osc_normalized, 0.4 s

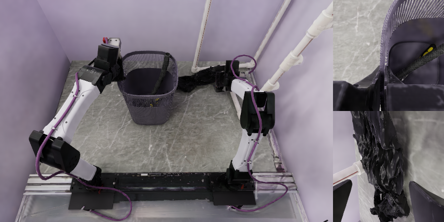R 543 -287 88, 72 -6 -69, -69 -15 -71, 83. L 398 193 283, 80 -4 -60, 0 -100 6, 5. Camera -183 19 943, 51 -3 -86, -1 -100 3

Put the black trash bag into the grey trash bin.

[-0.002, 0.001, 0.000, 0.000, 0.000, 0.000, -0.88, 0.002, -0.003, 0.000, 0.000, 0.000, 0.000, 1.00]
